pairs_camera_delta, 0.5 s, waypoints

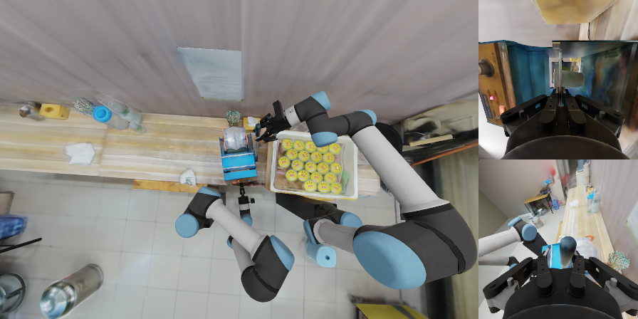R 86 -120 703, -77 32 55, -9 -91 41, 45. L 14 167 1102, -13 -98 14, 1 14 99, 6. Camera 1280, -1 -15 -99

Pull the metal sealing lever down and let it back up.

R: position x=+6 y=-6 z=-6 rotation rx=+0.2 ry=+0.1 rz=+0.4 grip=+40 | L: position x=+6 y=+42 z=-6 rotation rx=-0.1 ry=+0.2 rz=-0.3 grip=-3
